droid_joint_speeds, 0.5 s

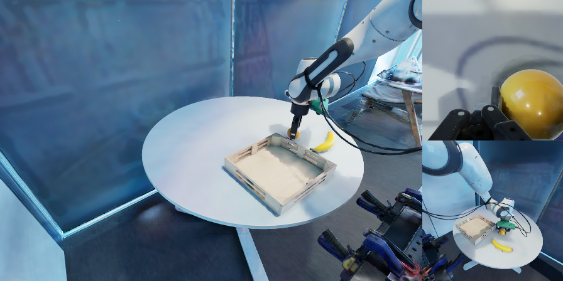R joints -22 56 2 -87 -3 142 -44, 651 -240 22, 0 -1 -100, -44 90 0, 54. Camera 200 535 558, 69 -46 -56, -57 -82 -4

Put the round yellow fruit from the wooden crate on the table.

[0.00, 0.00, 0.00, 0.01, 0.01, 0.00, 0.01, 0.00]
